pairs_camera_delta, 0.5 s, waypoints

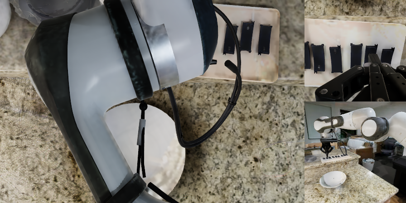R -21 -114 657, 1 11 99, -100 -3 2, 2. Camera 803, -1 -12 -99

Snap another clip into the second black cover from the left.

position x=+1 y=+6 z=+3 rotation rx=-0.7 ry=+0.0 rz=+1.8 grip=-1
